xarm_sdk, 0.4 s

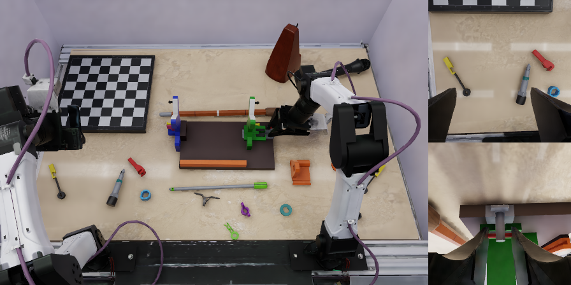R 372 -189 37, -2 27 -96, -100 1 3, 26. L 243 362 231, 64 0 -77, 0 -100 0, 86. Camera -165 -13 957, 48 1 -88, 0 -100 -1
right.set_servo_cartesian([371.7, -188.6, 36.9, 178.3, 15.8, -91.1])
right.set_gripper_position(258)
left.set_servo_cartesian([243.2, 362.3, 231.2, -179.9, -39.9, -0.2])
left.set_gripper_position(838)

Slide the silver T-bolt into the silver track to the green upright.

right.set_servo_cartesian([372.5, -178.1, 36.8, 178.2, 17.0, -91.2])
right.set_gripper_position(146)
left.set_servo_cartesian([243.4, 362.3, 231.1, -179.9, -40.0, -0.3])
left.set_gripper_position(847)
